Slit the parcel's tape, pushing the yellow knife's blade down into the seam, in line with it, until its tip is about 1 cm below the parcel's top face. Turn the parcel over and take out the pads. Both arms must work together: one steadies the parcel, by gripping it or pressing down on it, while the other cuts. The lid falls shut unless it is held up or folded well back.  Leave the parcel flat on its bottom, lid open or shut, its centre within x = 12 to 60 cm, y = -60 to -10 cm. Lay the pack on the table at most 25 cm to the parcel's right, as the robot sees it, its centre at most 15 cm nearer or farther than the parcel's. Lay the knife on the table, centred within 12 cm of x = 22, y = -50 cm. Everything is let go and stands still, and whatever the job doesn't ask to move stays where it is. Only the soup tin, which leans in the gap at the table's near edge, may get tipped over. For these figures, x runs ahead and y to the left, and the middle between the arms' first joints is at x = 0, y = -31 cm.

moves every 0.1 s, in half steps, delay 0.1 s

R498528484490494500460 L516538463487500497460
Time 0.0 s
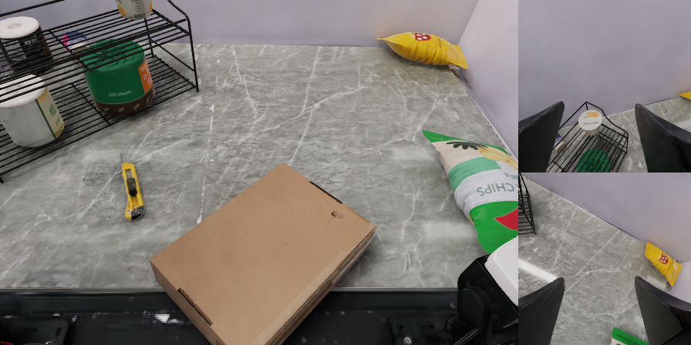C547 R537527401468538587586473543087 L440499400526482595597506475087

R498554467479488499460 L529574427471500493460
R496578451469482499460 L541604391458498490460
R497578439465480500460 L540598371458496488460
R500566432468480504460 L530596371457490486460
R501564430468478504473 L526612380453488487474
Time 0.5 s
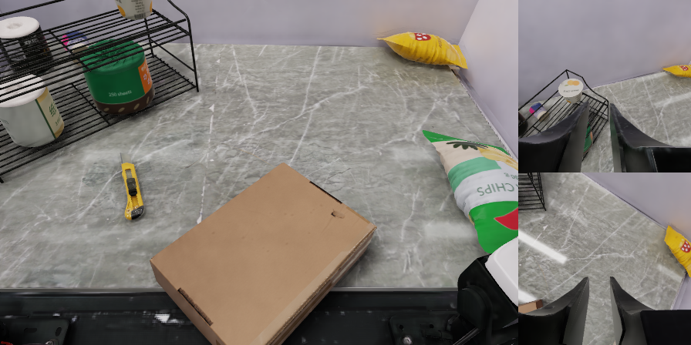C547 R536542395463554575582482554005 L450516382530502595595497470005

R499566430468476504495 L524626389450486488495
R497570431468476504500 L523634391446484489500
R495572431466476502500 L522632390446482491500
R495574429466474502500 L519628386448482490500
R495570431468474504500 L516628387450480490500
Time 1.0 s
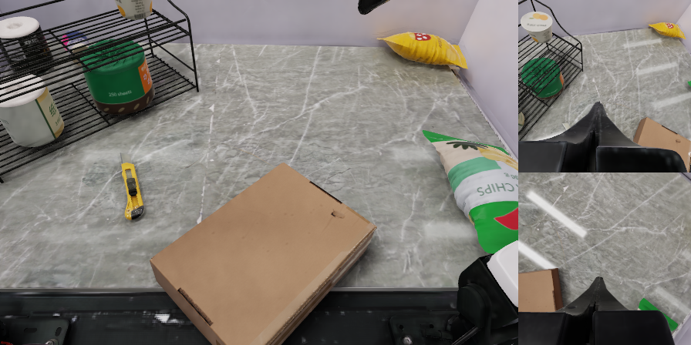C547 R536558384455569557575496565000 L461538358532530590595483472000

R497572431466476504500 L514628388450478490500
R497572431466476504500 L512626390450476490500
R495568431466476504500 L515624391450476490500
R494572434464474505500 L513624392453476491500
R494578434462474505500 L515624393453476491500
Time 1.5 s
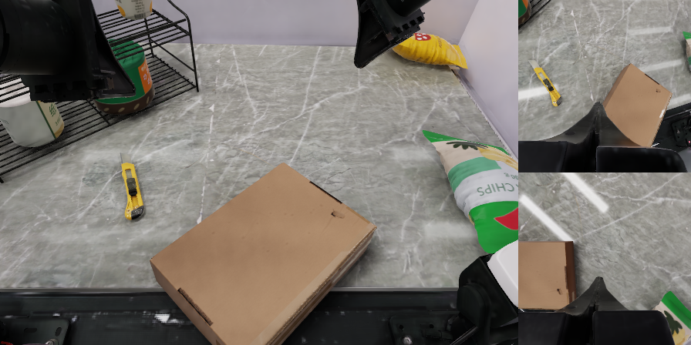C547 R536572375450578537568509573000 L469559336533553578594472479000

R494584434460474506500 L517624395453476491500
R496588433458476506500 L520620396454476491500
R495586431458476506500 L524620397454476491500
R494582434460476506500 L530618394454478489500
R494580434460476506500 L535616391452480487500
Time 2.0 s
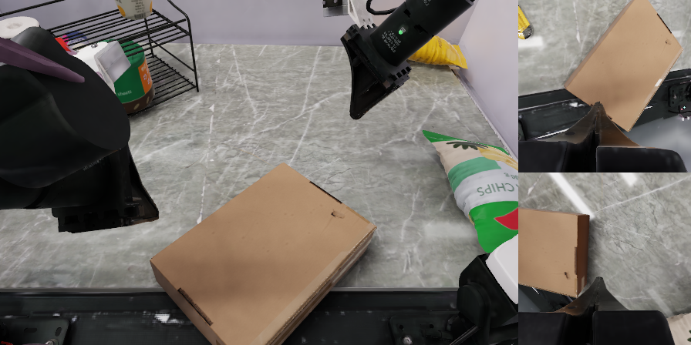C547 R536590363447585509558527577000 L476586311531574559594465494000

R494580432458476506500 L540612385449482484500
R493554448469482508500 L536572421463484484500
R493526463480488509500 L528534456476486485500
R492500475490494509500 L519502485488488486500
R491492480492496508500 L511496495494492491500
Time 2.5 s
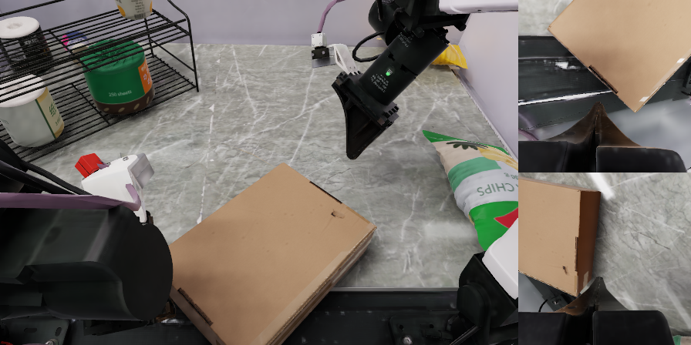C547 R536600358448585493552538577000 L480600297532584545592461507000

R493492479492496508500 L504498499497494497500
R493492481492496508500
R494494483493496506500
R497496486495498503500
R500498492
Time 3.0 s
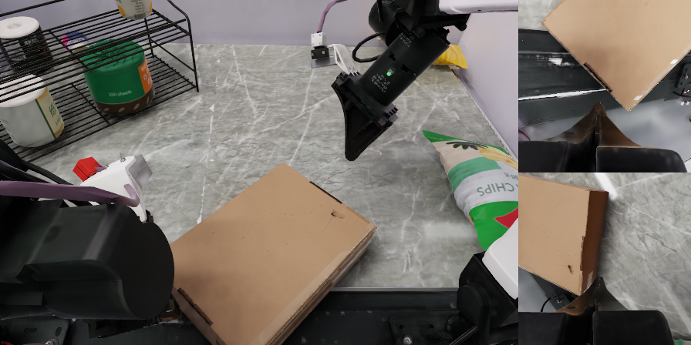C547 R535600356445583490549541577000 L481600296532584544591459511000

R501498496
hold
hold
hold
hold
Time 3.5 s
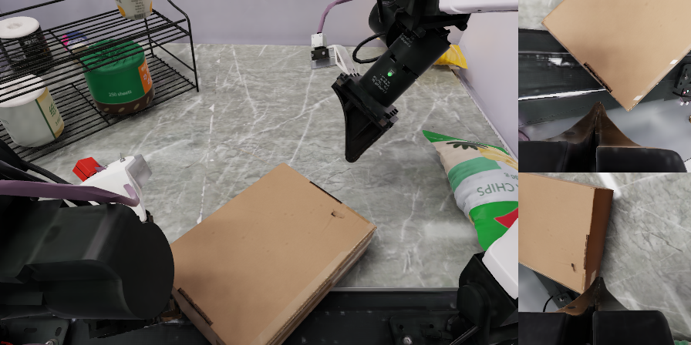C547 R535599355445583489549543576000 L481600296532584544591459511000

R489536488 L493532496
R477572475 L487564491
R473594474 L491592496
R469588493509504502500 L503596503
R468562514516506504500 L526570512502500491500
R467550518516506504500 L541546517501500487500
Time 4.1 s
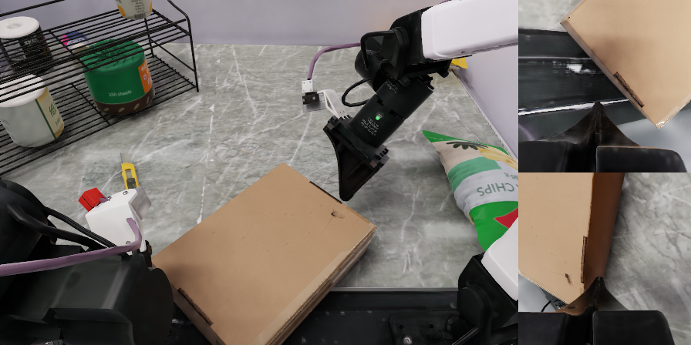C547 R533615346446583484549546574000 L477616296528585544593465510000

R466528511513506503500 L545518524501500485500
R463512501509504502500 L544502528502502489500
R467498498506506501500 L537494524500504492500
R470488497508506500500 L531490519499506496500
R486488510507512502500 L530486538501504494500
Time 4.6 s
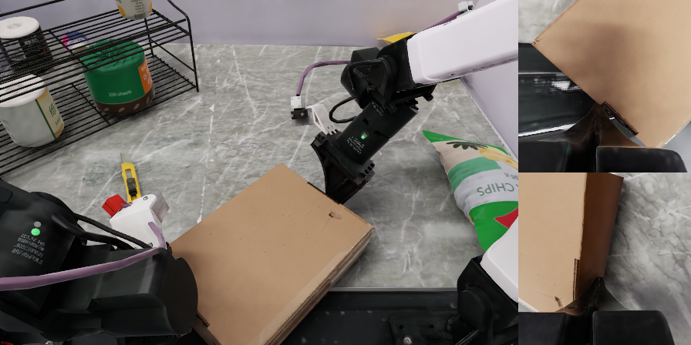C547 R529619346447584489549542576000 L481619299528585544593464511000

R497488519501516504500 L533480558502502489500
R509490535497524505500 L534478586505502486500
R517490545494528508500 L540476604506504484500
R521488561496532507500 L545476617508506482500
R522488573496536507500 L547476624508510482500
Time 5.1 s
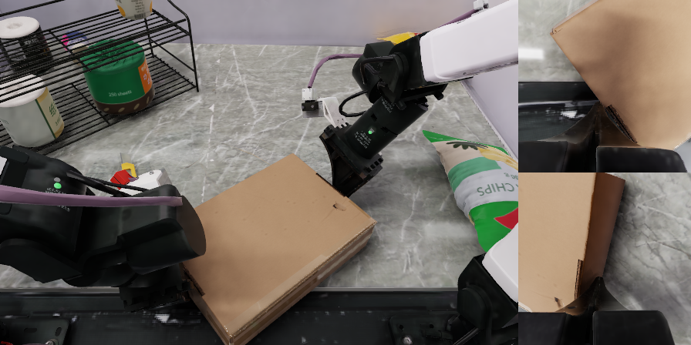C547 R534619351447585497559539571000 L479620314523588543593468517000

R523488579498538507500 L551476634508514482500
R527490584499540506500 L553470641508516482500
R528492588501540506500 L556468643510518481500
R528492588501540504500 L556464645511520479500
R524492589503538503500 L557464639513520478500
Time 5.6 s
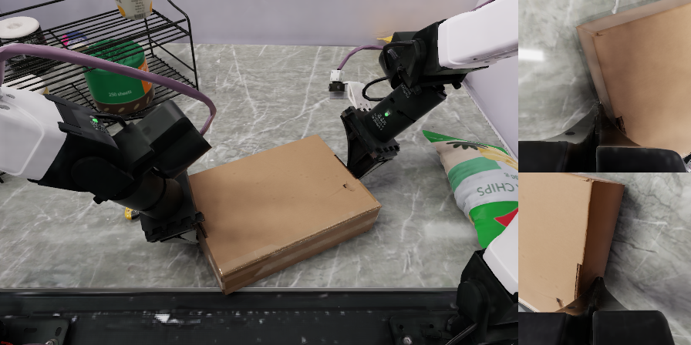C547 R541618362446584505571542556000 L479622335521589540593469520000

R521492585505536503500 L556464637516518480500
R519492576505532503500 L557462622516520480500
R515494570505530503500 L556462610516522480500
R507494554504522501500 L551460580516520480500
R500494543504514501500 L548460554516518480500
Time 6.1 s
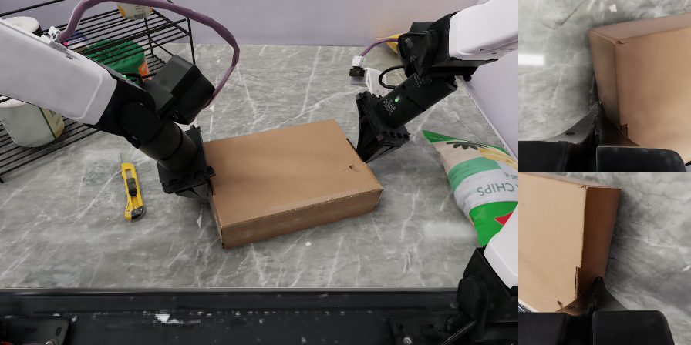C547 R547618373448584516581543541000 L482623357524589538594469516000

R508498539504508501500 L530464532516514480500
R521502542504506501500 L516470525514512480500
R535490543504506501500 L499458521514508480500
R547476542504504501500 L478450512512508483500
R543440535506502501500 L474420504511506487500
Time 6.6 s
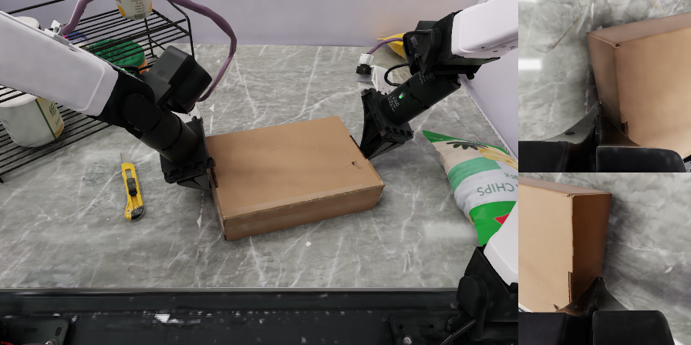C547 R551618376448584517582543537000 L481621359529588539593464512000

R532414529506500501500 L480394501510506489500
R516400517 L461408501523494511540
R506390509 L437426505539482532540
R488390501505498488500 L414450509553470549540
R475394498509498477500 L399470508560462559517
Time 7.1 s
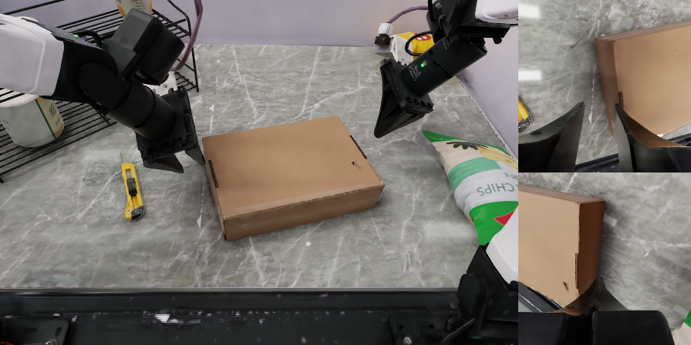C547 R554606380448583518582543538000 L475607360524583550593466511040

R455410493513500460500 L385496510563454563513
R440426490513500445500 L377506518569448561506
R434438491515506435500 L379508526576446558500
R438442501519512427500 L386500532585446551500
R471456509517516444500 L424480535570460532500
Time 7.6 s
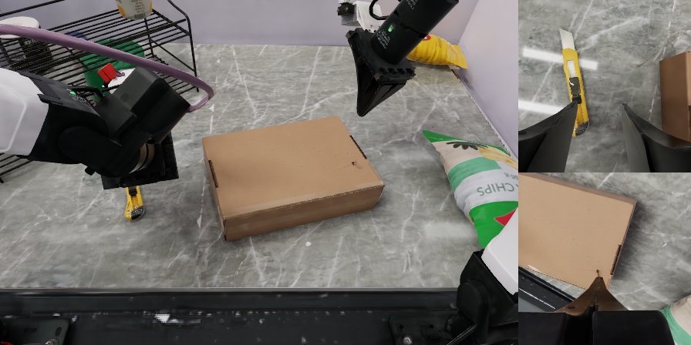C547 R539591375470593519585518549000 L454612357478559578597502526055

R502470516515520461500 L456472531551472516500
R528490520509522477500 L484460529535482502500
R530496523508520484500 L495466520526488498500
R520494524508516490500 L495478512518492500500
R514492523508512492500 L496484507514494499500
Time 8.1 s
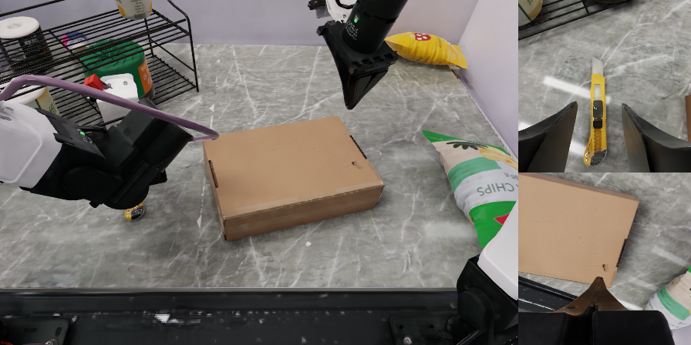C547 R537589374484596523588504547000 L449610361466542584593503536055

R510492522507510494500 L497490503510496500500
R504494517505506497500 L496496499
R500498510
R501500504
hold
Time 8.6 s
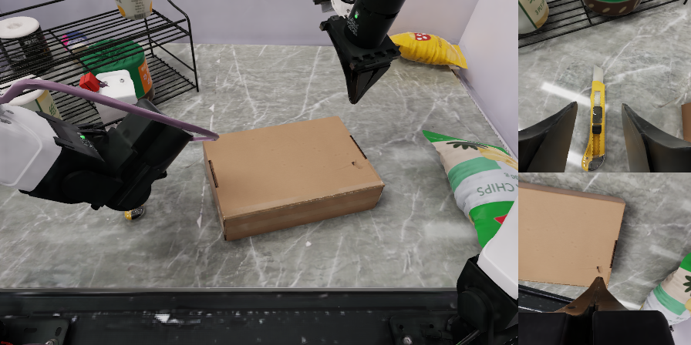C547 R539588377488596526591500542000 L449609362464538586593501538055

hold
hold
R497500503
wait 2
L500518498
L497534497498502499500
L495542495
L498542499498504499500
L503528503
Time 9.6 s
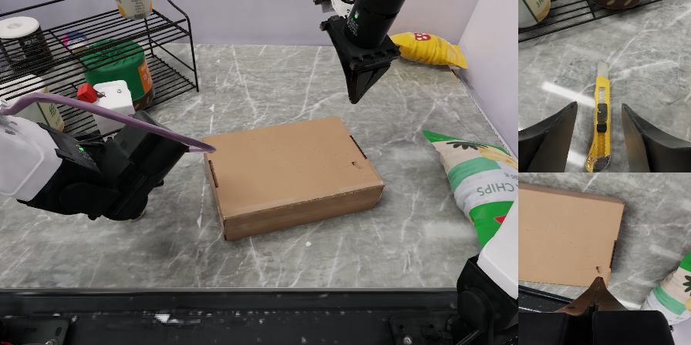C547 R539588377488596526591500542000 L447613360464538585592502538055

L508522506
L510522508
L509528504
L505530503497504503500
L505528503496504501500
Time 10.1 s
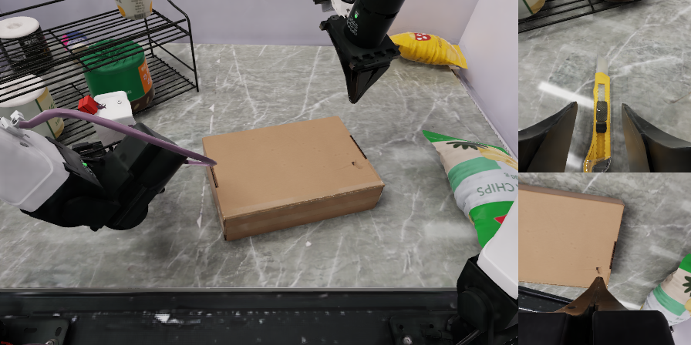C547 R538588377488596526591500542000 L447617360465537586593500538055

L505526503
L505518503
L505514503
L505510503
L503510503495504503500
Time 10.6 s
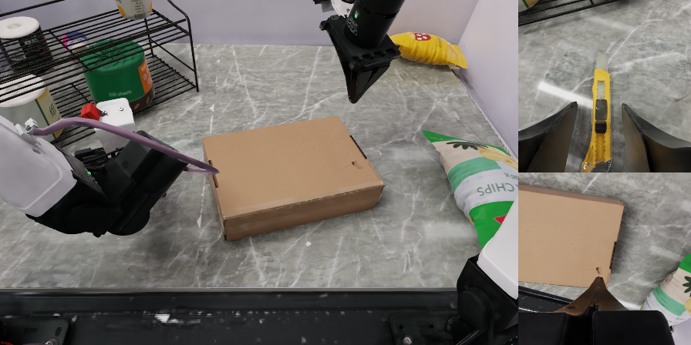C547 R538588377488596526591500542000 L447619360465537586593499538055

L502512501495504503500
L502512501495504503500
L504510501495504503500
L502508500
L502504500
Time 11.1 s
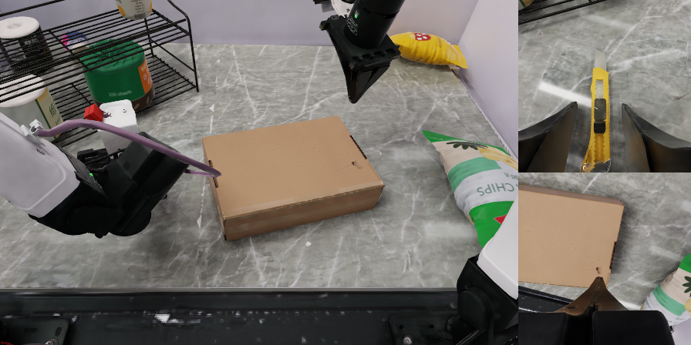C547 R538588377488596526591500542000 L448620360466538586593501536055

hold
hold
hold
L499506502
L499512502
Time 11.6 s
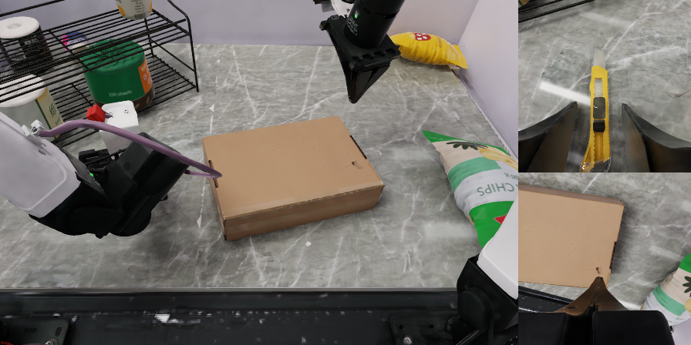C547 R538588377488596526591500542000 L448620360467539586593501536055

L499510502
L498512500
L498512500
L496510501
L495516497
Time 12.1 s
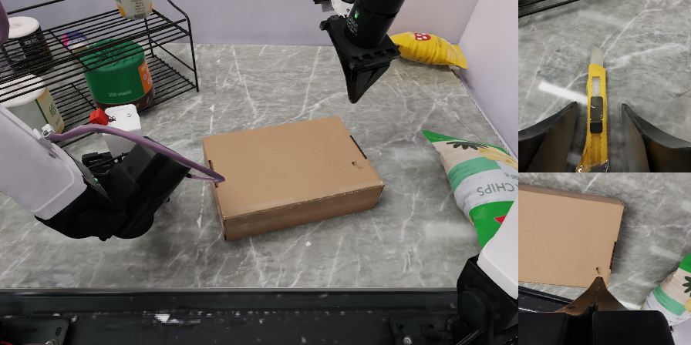C547 R538588377488596526591500542000 L449622361467538587593500536055

L500500500500500500500
L500500500
hold
hold
R498538490 L500500498498500500460
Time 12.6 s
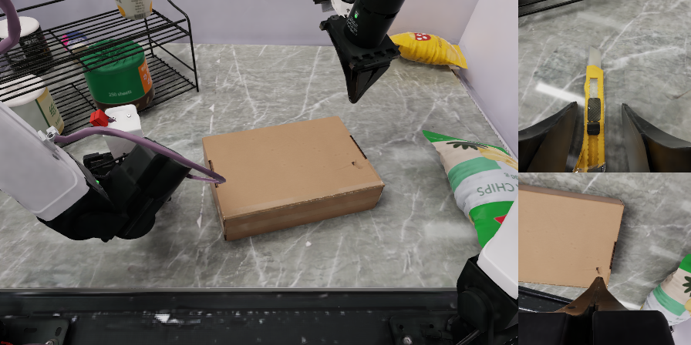C547 R538588377488596526591500542000 L449622362467537587593499536055

R495576481500496500500 L500500498498500500460
R493606473 L500500498498500500460
R493606471 L500500498498500500478
R485564491511496503500 L498500499498500500478
R484536504514498507500 L498500499498500500478
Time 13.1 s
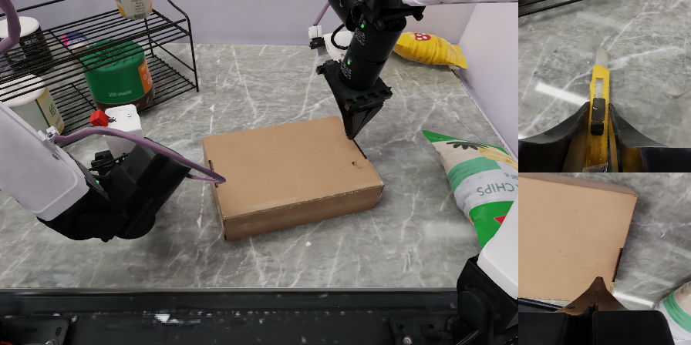C547 R540607372490597520590500543000 L449622362467537587593499536023

R486518510514498507500
R491518504512500505500
R495522495507500502500 L500456500
R496526491 L500412502
R496534491 L520372499492504494490
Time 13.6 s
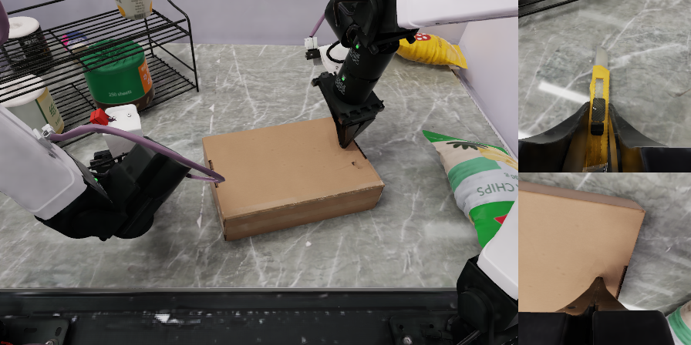C547 R538609374488596526590500544000 L448621361467539586594502535023

R496542491 L541352500486508485490
R496542491 L576374483460520479490
R496542491 L600406463437532476490
R496542491 L625436447416540469490
R496542491 L641456437405544464490
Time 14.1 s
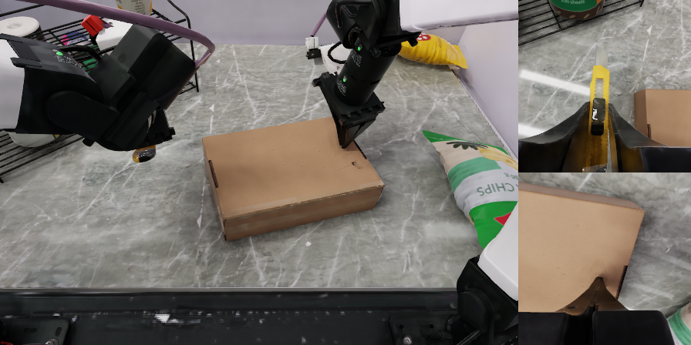C547 R538609374487595528590499544000 L465588363487558580596488524023

R496542491 L649478428395542460490
R496542491 L655488425393540456490
R496542491 L653492427389532451490
R496542491 L656492429389526449490
R496542491 L657496428388520447490
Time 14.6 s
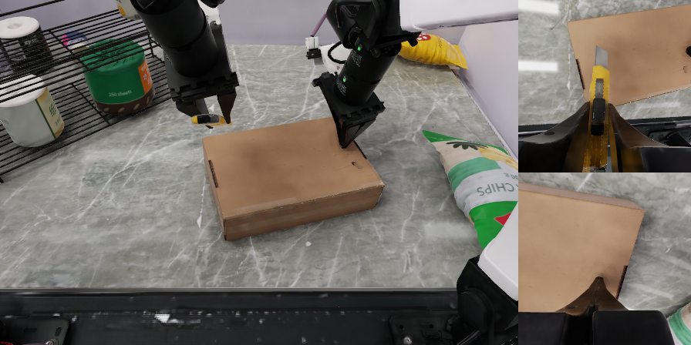C547 R538609374487595528590499544000 L491582355518591537596476513023

R496542491 L659498428388516447490
R496542491 L630514435407512455490
R496542491 L605524448425508461490
R496542491 L563514464452504473490
R496542491 L543496481474500478490
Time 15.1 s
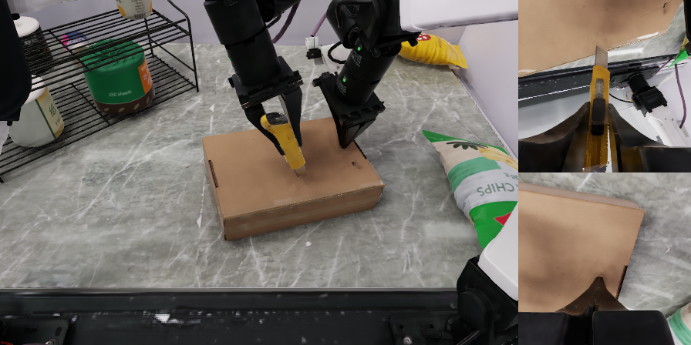C547 R538609374487595528590499544000 L515588345540589478590466525023

R496542491 L530488497490500484490
R496542491 L523488503495498487490
R496542491 L522490505499500488490
R496542491 L520492507500500490490
R496542491 L519494510502500491490
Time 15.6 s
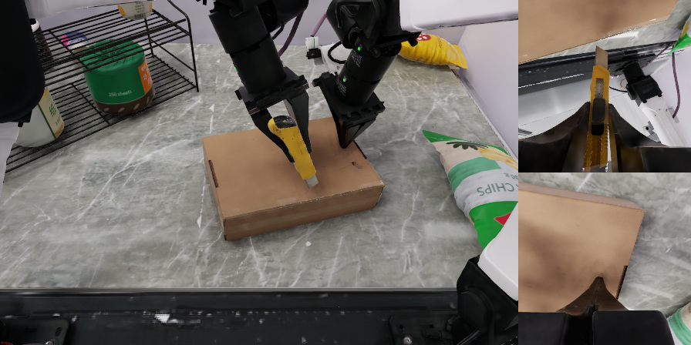C547 R538609374487595528590499544000 L516587343543586473589464528023

R496542491 L515496511502500493490
R496542491 L511502510
R496542491 L505506505
R496542491 L503504503
R496542491
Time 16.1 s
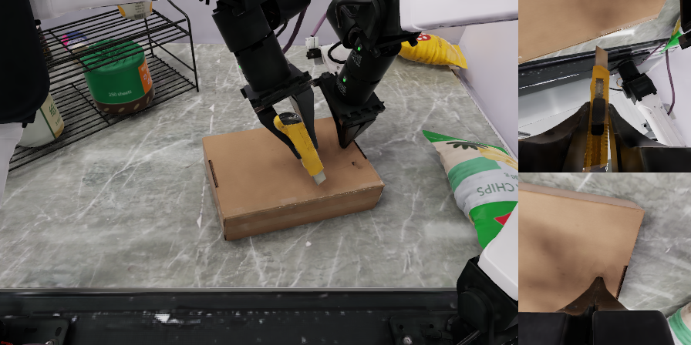C547 R538609374487595528590499544000 L519587344546585474588461527023

R496542491
R496542491
R496542491
R496542491
R496542491 L502514500501500498490
R496542491 L508524498503500497490
R496542491 L503534495
R496542491 L496538491
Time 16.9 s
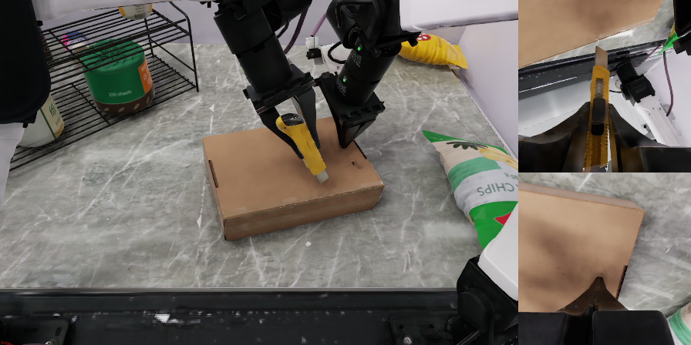C547 R538609374487595528590499544000 L520589345547584475587459527023

R496542491 L491532488
R496542491 L489524488
R496542491 L487522491
R496542491 L483526490
R496542491 L481530488502500508490
